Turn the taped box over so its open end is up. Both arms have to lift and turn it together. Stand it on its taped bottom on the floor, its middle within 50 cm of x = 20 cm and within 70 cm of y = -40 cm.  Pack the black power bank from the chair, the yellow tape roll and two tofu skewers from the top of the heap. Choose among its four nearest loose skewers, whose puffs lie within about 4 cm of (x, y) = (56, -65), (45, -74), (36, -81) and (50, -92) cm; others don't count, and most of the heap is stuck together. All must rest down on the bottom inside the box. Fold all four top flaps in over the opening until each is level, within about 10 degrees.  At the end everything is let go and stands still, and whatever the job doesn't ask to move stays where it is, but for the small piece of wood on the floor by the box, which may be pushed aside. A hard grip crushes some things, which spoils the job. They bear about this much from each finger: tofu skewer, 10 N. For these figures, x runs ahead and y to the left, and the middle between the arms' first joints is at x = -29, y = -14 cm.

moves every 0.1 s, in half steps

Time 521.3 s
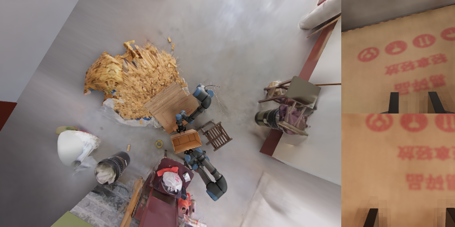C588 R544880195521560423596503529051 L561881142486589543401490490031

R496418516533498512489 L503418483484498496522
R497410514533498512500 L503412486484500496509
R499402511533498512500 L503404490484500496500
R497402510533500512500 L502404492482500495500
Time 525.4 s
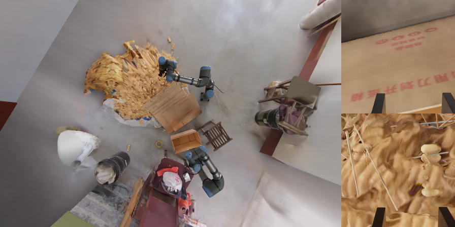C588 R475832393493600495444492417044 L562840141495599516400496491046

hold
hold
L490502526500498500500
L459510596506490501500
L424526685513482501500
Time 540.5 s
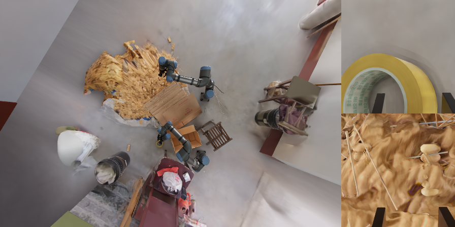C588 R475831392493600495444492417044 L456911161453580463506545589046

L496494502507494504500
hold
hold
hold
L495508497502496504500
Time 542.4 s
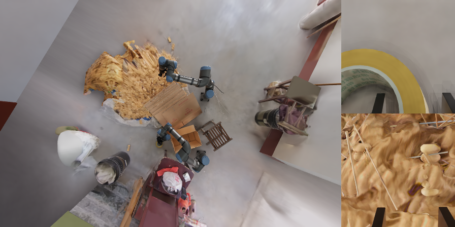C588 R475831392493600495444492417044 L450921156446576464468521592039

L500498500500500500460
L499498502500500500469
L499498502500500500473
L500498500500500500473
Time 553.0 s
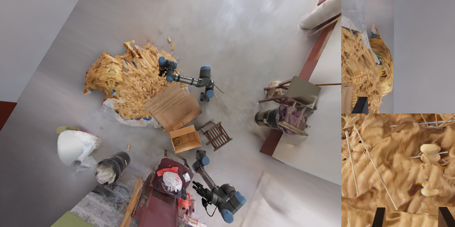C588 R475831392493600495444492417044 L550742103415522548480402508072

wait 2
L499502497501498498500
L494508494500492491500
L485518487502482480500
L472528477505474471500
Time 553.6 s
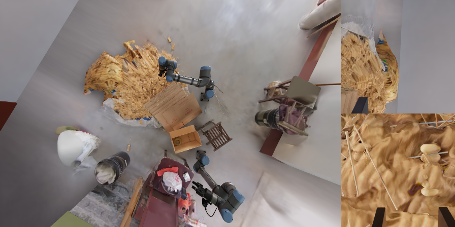C588 R475831392493600495444492417044 L548744101414528542472404505072

L464540463508464461500
L459548451512458454500
L454558435518448448500
L455564417525440445500
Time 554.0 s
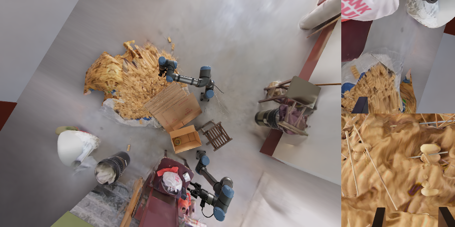C588 R475831392493600495444492417044 L541753091416550521446417485072

L460572401528432442500
L467576384533426443500
L479578375539422444500
L492576369541418448500
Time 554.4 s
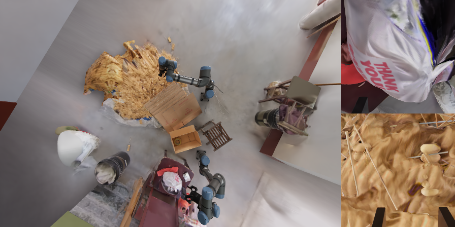C588 R475831392493600495444492417044 L536767070435576499438447442072

L505574367541418452500
L516572371541420457500
L525566379540426463500
L531556393536434470500
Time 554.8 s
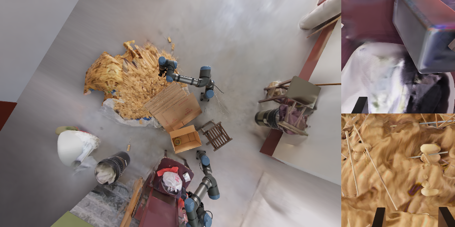C588 R475831392493600495444492417044 L539779047460591495467480408072

L532546412530444476500
L528534435522456482500
L518520460515474490500
L508508482506488497500
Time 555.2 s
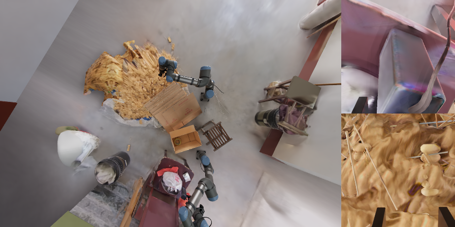C588 R475831392493600495444492417044 L543785036470595498489495401072

L501502494
hold
hold
hold
R481540489496500491500
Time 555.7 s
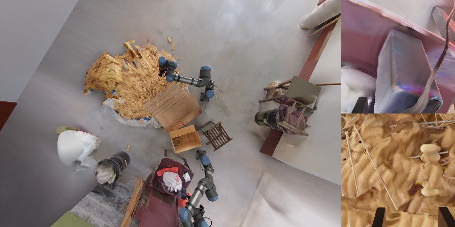C588 R475832392493600495444492417044 L543785036470595499491496401072

R448630461491498472500
R425710434489496455500
R438700435490494457500
R470610464495496476500
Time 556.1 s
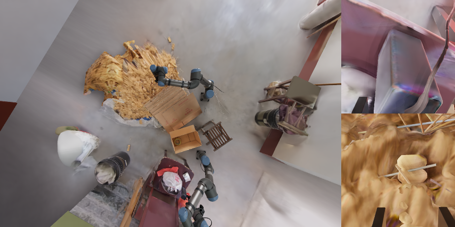C588 R464862383516598489445500416044 L543785036470595499490495401072

R493532489497500494500
hold
hold
hold
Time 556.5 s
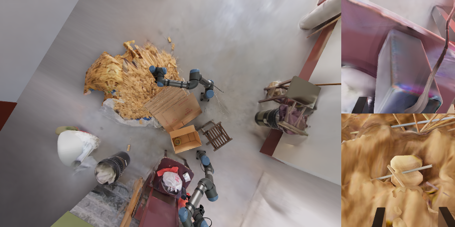C588 R464864382518598488445500416044 L543785036470595499490495401072

hold
R499526502497498494500
R498574503489496480500
R498594503484496475500
R499564502489498482500
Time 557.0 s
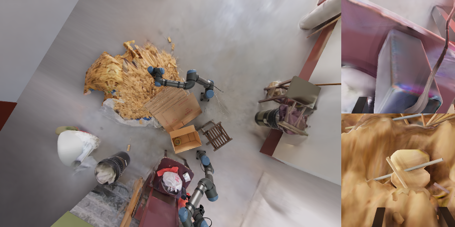C588 R463875382528594483447500415044 L543785036470595499490495401072

R500522500496500495500
hold
hold
hold
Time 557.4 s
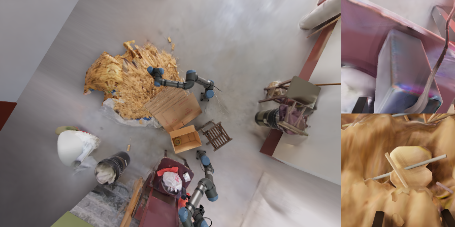C588 R463877382529594482447500415044 L543785036470595499490495401072

hold
R500498500500500500489
R500498500500500500489
R500498500500500500489
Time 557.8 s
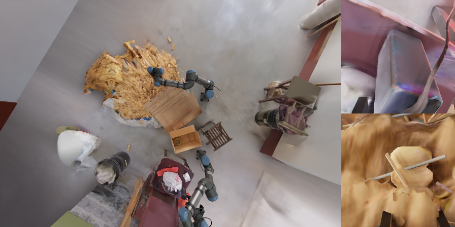C588 R463876382529594482447500415033 L543785036470595499490495401072

hold
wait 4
R506490497499498497500
R519466488495498493500
R534436476492498486500
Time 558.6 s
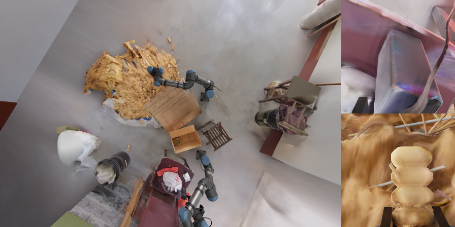C588 R466872381532593480447500415033 L543785036470595499490495401072

R547420467488498484500
R551422467488498484500
R539444476491498488500
R519474488497500494500
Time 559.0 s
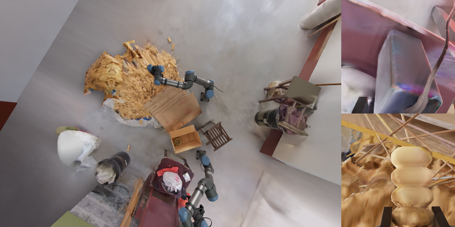C588 R473859377540588475448499415033 L543785036470595499490495401072

R503496495
R499504497
hold
hold
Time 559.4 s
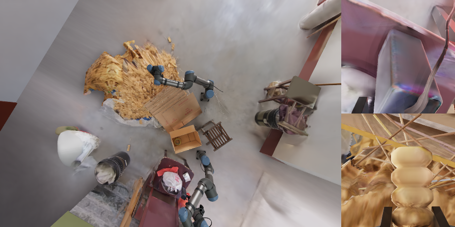C588 R474859376540588475448499415033 L543785036470595499490495401072

hold
hold
R499494461500494500500
R504478364500480500500
R523458250498464499500
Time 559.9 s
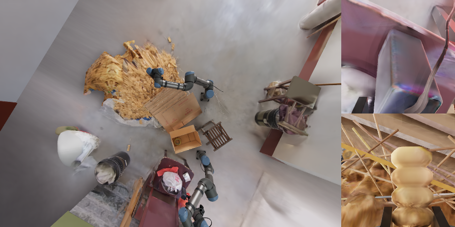C588 R474857362542588478454500411033 L543785036470595499490495401072

R524466304498472499500
R549466293498468499500
R567470299501468498500
R576470290501466498500
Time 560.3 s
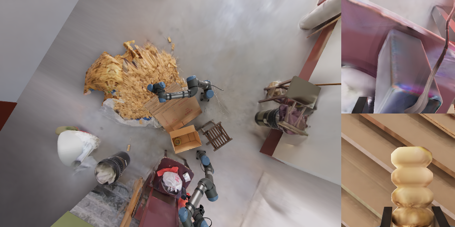C588 R484851321547587488475500403033 L543785036470595499490495401072

R540484405500484500500
R510496478
hold
hold
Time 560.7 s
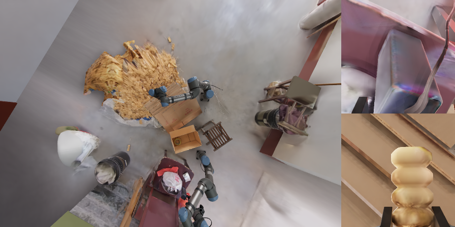C588 R487850314547587490479500402033 L543785036470595499490495401072

hold
R500502484
R500506440502498501500
R505512374504496505500
R516520306506492506500
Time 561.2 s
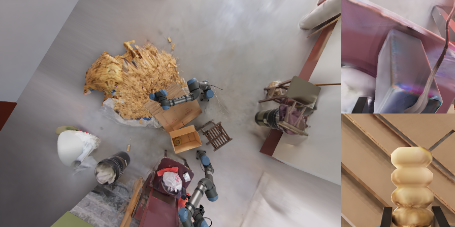C588 R487851300546588492481501402033 L543785036470595499490495401072

R537528254506490506500
R563528216505488507500
R598534192507486508500
R574526298504490505500
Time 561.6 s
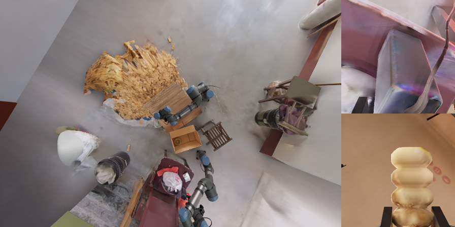C588 R499855250542591498488503401033 L543785036470595499490495401072

R597526298504490505500
R630526277501492505500
R620522301501492505500
R631522324501492503500
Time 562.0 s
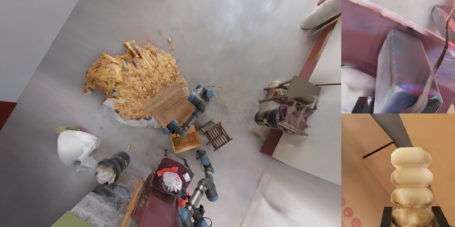C588 R519859215539592501493504400033 L543785036470595499490495401072

R654524323501490503500
R640520343501492503500
R631520375501494503500
R631518388502494501500
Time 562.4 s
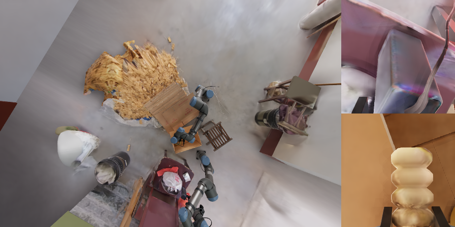C588 R544862188537593503498504400033 L543785036470595499490495401072

R657516373500492500500
R597514427
R544508467
R511504493
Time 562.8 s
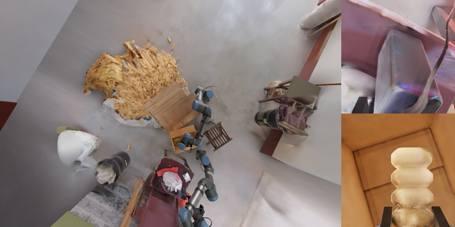C588 R561863175537593503500503400033 L543785036470595499490495401072

R503506499
R502506501
R500504500
hold
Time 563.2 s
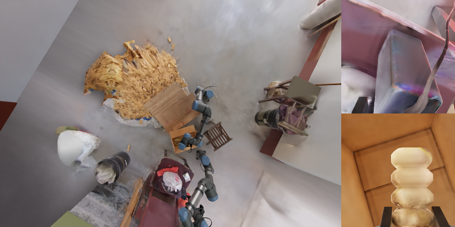C588 R561863175537593504500504400033 L543785036470595499490495401072

hold
hold
hold
R496572491505502496500
R492734482515510481500
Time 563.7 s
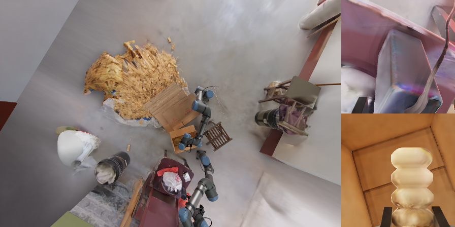C588 R560872174539592505500505400033 L543785036470595499490495401072

R493716484514510483500
R498778503518514476500
R506726517513512482500
R505692519512510484500
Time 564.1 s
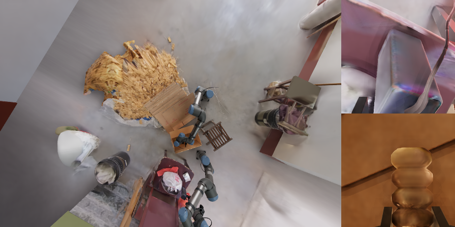C588 R560918174551585511493516402033 L543785036470595499490495401072

R502552508503504495500
hold
hold
hold
R500498500500500500508
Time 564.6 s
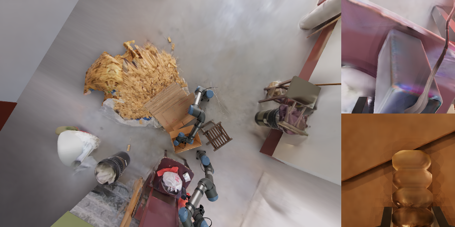C588 R561922175553584511492517402033 L543785036470595499490495401072

R500498500502500501508
R500498500502500501507
hold
R501496498
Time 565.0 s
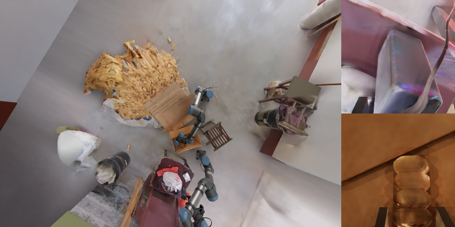C588 R560921175552585511492518402040 L543785036470595499490495401072

R501494498
R501478498
R502466497
R503432495
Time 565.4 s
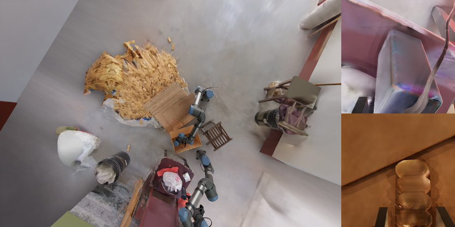C588 R561918175553584512492518402040 L543785036470595499490495401072

R502410492
R503386490497500501506
R504378489497500501506
R504370489499500502506
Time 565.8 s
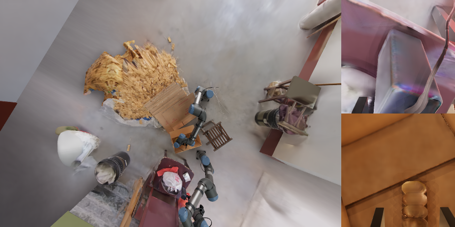C588 R561899173552584511492517402046 L543785036470595499490495401072

R504370489
R502414492
R502460497
hold
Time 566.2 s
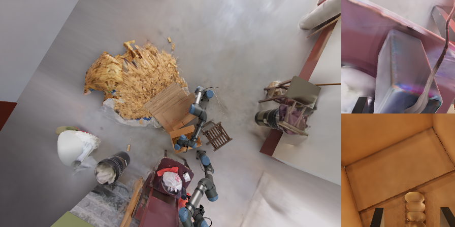C588 R562886172552585511492518402046 L543785036470595498490495401072

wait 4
R444418542488504500500
R352274634471512506500
R366292626472512505500
R392312629475512507500
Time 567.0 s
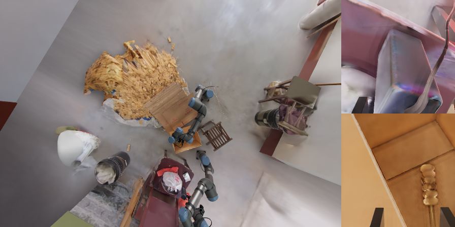C588 R543856190550587496486504401046 L543785036470595499490495401072

R461428556490504501500
R468442544494504503500
hold
hold
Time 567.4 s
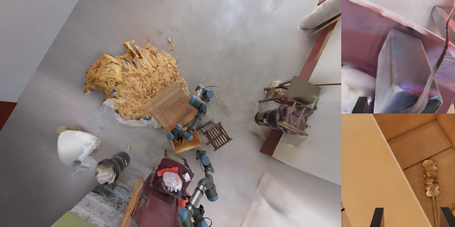C588 R538848196549587492484500401046 L543785036470595498490495401072

hold
R485504510
R449508540499502502500
R395514587497506505500
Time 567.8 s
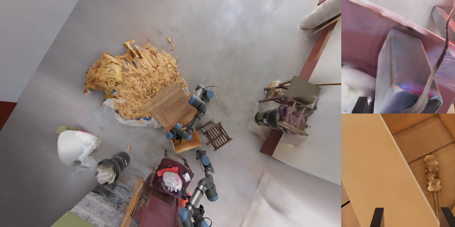C588 R533848200548587492484499401046 L543785036470595499490495401072

R345522639497512510500
R309526693497516514500
R293528746497518517500
R367518673499512511500
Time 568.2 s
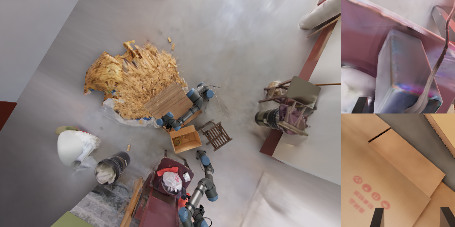C588 R500853235539591486475496403046 L543785036470595499490495401072

R371520703500512512500
R364524759502514513500
R380522735501514510500
R404520749503514511500
